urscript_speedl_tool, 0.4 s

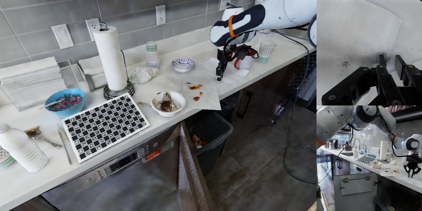R 320 512 808, 1 100 -3, -54 -2 -84, 21. Camera 530, -3 65 76, 100 5 0

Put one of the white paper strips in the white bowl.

speedl(in_tool([-0.001, -0.001, 0.000, -0.01, 0.00, 0.00]), a=5)
rq_move(255)
